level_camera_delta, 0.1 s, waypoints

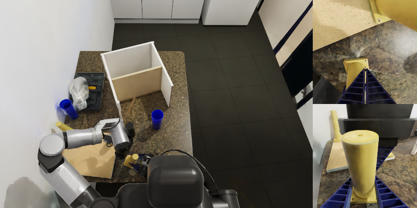R -107 1113 294, -92 20 34, 35 0 94, 41. L -134 1119 331, 0 100 0, 44 0 90, 5. Camera 1172, 2 87 50, 100 -2 0

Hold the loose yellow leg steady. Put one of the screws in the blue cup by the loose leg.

R500500500500500500485 L500489500500501500495
